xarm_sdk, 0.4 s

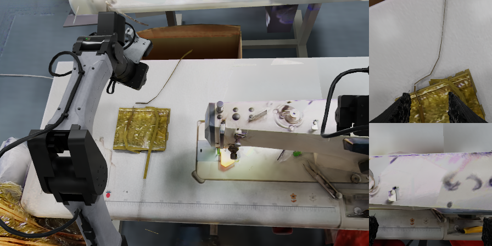R 272 -278 314, 45 -1 -89, -3 -100 -1, 94. L 470 211 145, 33 -11 -94, -37 -93 -3, 35. Camera 0 -6 864, 42 10 -90, 5 -99 -9
right.set_servo_cartesian([272.4, -278.3, 313.9, -179.5, -27.1, -1.9])
right.set_gripper_position(850)
left.set_servo_cartesian([470.3, 211.4, 145.5, -178.4, -20.4, -22.1])
left.set_gripper_position(317)

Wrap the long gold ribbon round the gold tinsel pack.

right.set_servo_cartesian([272.3, -278.3, 314.0, -179.4, -27.1, -1.9])
left.set_servo_cartesian([415.6, 307.3, 187.1, -180.1, -23.7, -3.0])
left.set_gripper_position(455)
